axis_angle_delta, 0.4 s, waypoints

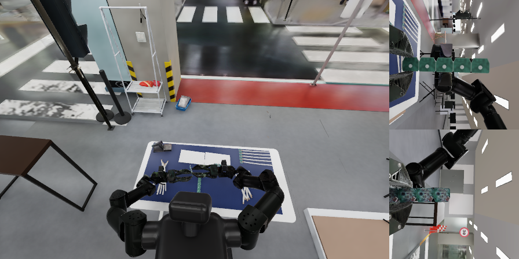R 403 -8 254, 1 100 9, 100 -1 1, 23. L 404 8 191, -1 -99 10, -100 1 1, 23. Camera -124 -23 1308, 65 0 -76, -2 -100 -2

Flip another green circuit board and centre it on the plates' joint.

right position: -0.1 0.0 -0.2; rotation: -0.66 0.42 0.62 0.3; gripper: 1.5
left position: 0.0 -0.1 0.0; rotation: 0.23 0.25 -0.94 0.1; gripper: 4.5
